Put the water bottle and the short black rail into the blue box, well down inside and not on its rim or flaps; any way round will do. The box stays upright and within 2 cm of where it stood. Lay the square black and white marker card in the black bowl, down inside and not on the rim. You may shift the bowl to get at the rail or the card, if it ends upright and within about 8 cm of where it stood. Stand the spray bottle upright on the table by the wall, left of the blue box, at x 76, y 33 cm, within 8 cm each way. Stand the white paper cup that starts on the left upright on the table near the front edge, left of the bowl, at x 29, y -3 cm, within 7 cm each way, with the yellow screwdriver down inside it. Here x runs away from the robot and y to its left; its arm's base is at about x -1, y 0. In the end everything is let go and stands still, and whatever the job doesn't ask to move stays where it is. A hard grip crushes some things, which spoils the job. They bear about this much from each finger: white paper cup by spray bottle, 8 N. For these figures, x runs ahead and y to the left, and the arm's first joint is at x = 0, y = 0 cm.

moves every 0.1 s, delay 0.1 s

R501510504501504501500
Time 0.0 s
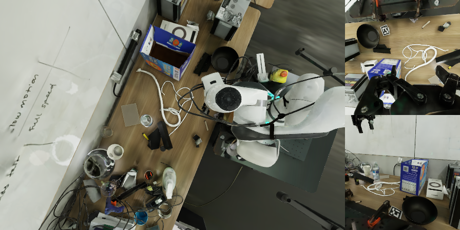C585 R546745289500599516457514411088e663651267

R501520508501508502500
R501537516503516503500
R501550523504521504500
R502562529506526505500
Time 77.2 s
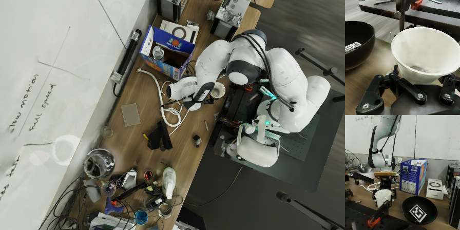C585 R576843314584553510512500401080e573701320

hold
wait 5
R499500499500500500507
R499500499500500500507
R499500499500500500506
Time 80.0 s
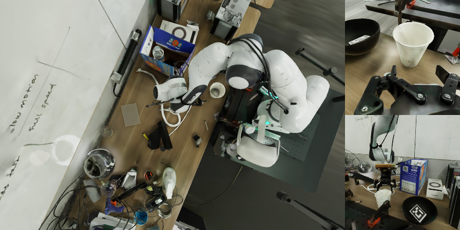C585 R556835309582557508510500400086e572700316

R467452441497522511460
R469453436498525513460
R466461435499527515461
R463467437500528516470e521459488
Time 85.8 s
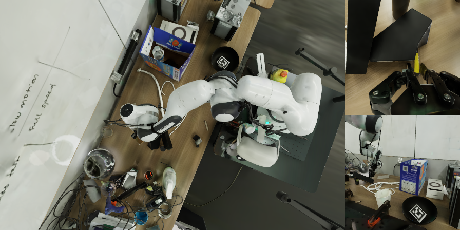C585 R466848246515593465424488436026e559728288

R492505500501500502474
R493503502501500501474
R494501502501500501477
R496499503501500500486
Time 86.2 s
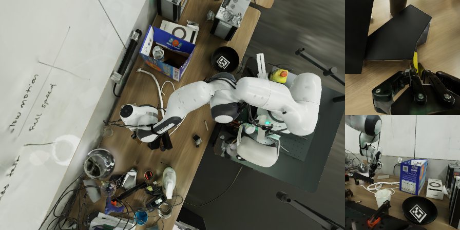C585 R464849245514593466425488436013e559730287

R500499502500500500488
R502499501500500499488
R503499501500500499488
R503499501
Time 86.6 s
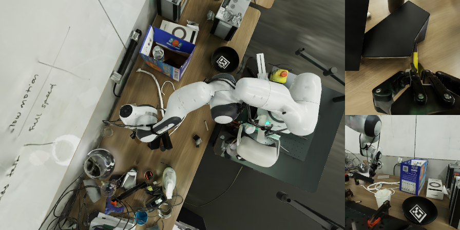C585 R463849246513593466425487435012e559731286

R502499500
R502499500
R502499500
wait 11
R498499502
R494498503
R490498504
R485498505
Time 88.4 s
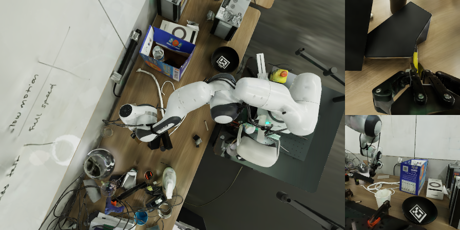C585 R464849246515593466425489435012e559731286

R478496506
R474496505
R476486502
R480476499500501503490
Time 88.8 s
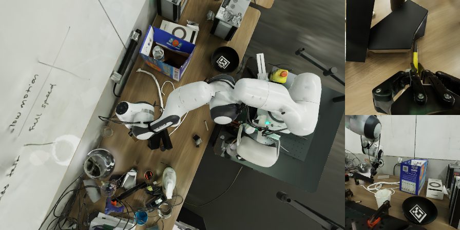C585 R461846249516593467424490436012e559733286

R483473498502505505490
R485472498505510505490
R484476499510518506490
R484482502514524507490
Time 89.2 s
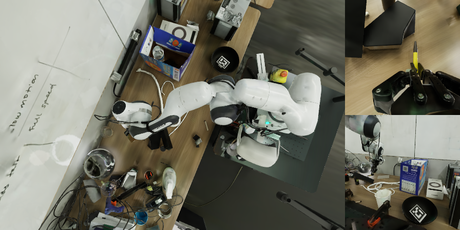C585 R455839249511594468420489441012e559731285

R489485505517527507490
R495485506519529507490
R508480508519529506490
R518474510520530505490
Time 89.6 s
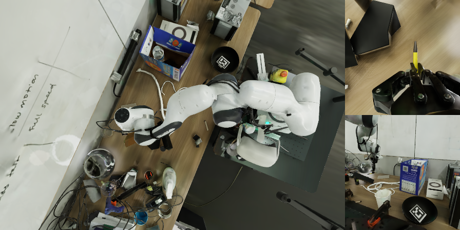C585 R451836250499598481408492463012e559720282

R536465512520530503490
R549459514520530502490
R565452514519530501490
R576449514518529500490
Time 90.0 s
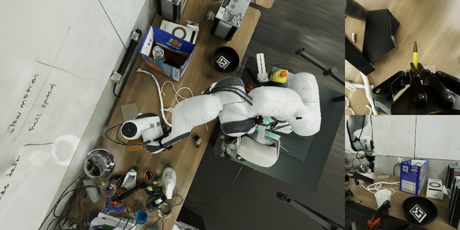C585 R459829254496600503400496491012e563704274

R583447514517529499490e550417467
R587447514517529498490e553425471
R589448514516528496490
R588450513515527495490
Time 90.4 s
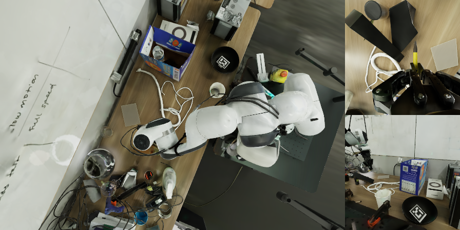C585 R480816259503597522402498521012e574684265

R586455517513524495490
R585460521511522495490
R583467527509519496490
R581472531508516496490
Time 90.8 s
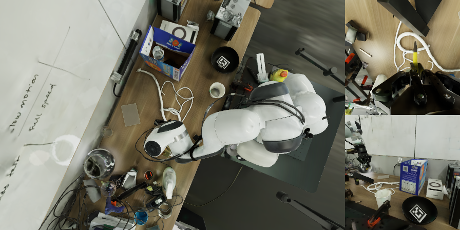C585 R505804265518592534411500546012e586670263

R579479535506513497490
R577484538504510498490
R574491541502506499490
R572496544500504500490
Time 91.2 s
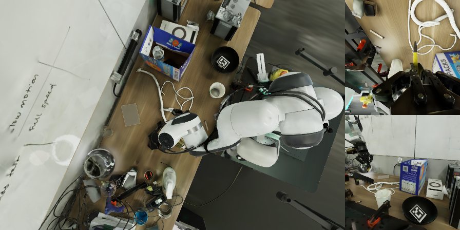C585 R529800279529588539420500559012e597661268

R567502546498501502490
R563507546496499504490
R561509547496498505490
R559509546495498506490
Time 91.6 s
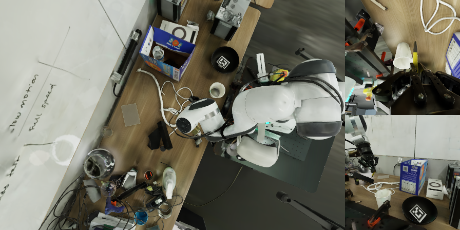C585 R551801296534585541422501562012e606654276

R555509542495498506490
R550508539495498506490
R538506530495499506490
R527505522495499506490
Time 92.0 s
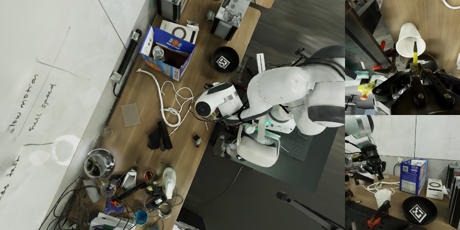C585 R570804313534585541422502562012e615651283

R511502509495499506490
R498500501496498506490
R490499496497498506490
R487499495497498505490
